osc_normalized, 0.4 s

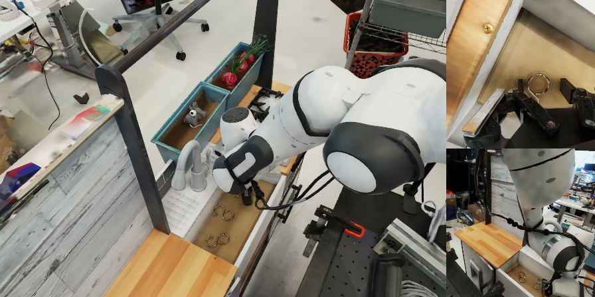R 586 -215 -80, -14 -4 -99, -55 83 4, 59. Camera 342 324 834, 34 -55 -76, -85 -53 0

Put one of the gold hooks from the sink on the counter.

[0.000, 0.000, -0.031, 0.000, 0.000, 0.000, -0.33]
